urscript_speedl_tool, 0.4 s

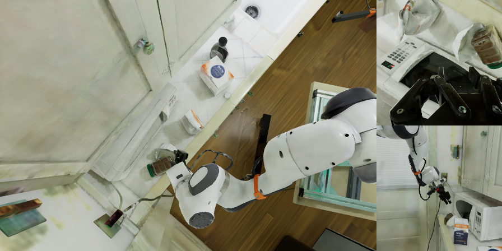R -49 975 13, -26 82 50, -31 43 -85, 45. Camera 1201, 1 99 15, 100 -1 0

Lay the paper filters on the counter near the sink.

speedl(in_tool([0.025, 0.073, 0.066, 0.26, 0.03, -0.23]), a=5)
rq_move(119)
